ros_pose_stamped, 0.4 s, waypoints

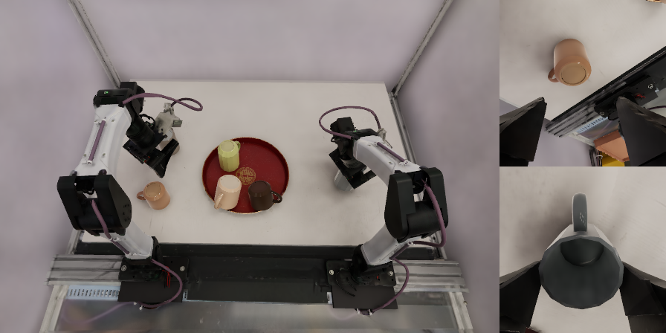R 306 -298 71, 23 -45 -86, -89 -46 0, 87. L 258 310 182, 3 -22 -98, -59 -79 16, 85. Camera -181 16 939, 50 1 -86, 2 -100 0
right_pose: {position: {x: 0.3057, y: -0.2985, z: 0.0706}, orientation: {x: 0.824, y: -0.501, z: 0.224, w: 0.137}}
right_gripper: {position: 0.0866}
left_pose: {position: {x: 0.2583, y: 0.3096, z: 0.1822}, orientation: {x: 0.944, y: -0.310, z: 0.047, w: 0.100}}
left_gripper: {position: 0.0854}

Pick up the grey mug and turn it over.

right_pose: {position: {x: 0.3070, y: -0.3028, z: 0.0608}, orientation: {x: 0.829, y: -0.495, z: 0.220, w: 0.137}}
left_pose: {position: {x: 0.2583, y: 0.3090, z: 0.1822}, orientation: {x: 0.944, y: -0.310, z: 0.047, w: 0.101}}
left_gripper: {position: 0.0866}
